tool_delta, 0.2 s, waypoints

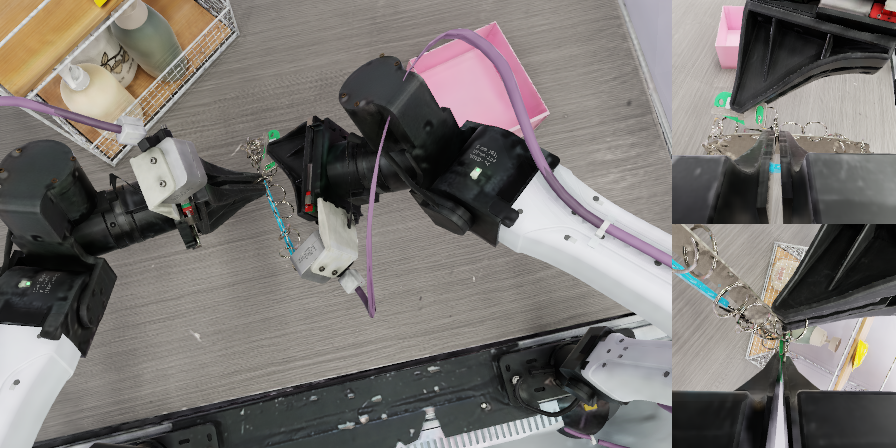R -68 533 177, -83 55 -1, -55 -83 10, 4. L -93 529 141, 90 20 38, 40 -5 -91, 2. Camera 764, 0 98 18, 100 0 0

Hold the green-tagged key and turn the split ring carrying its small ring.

R496511489506490504496 L504503501498498503498
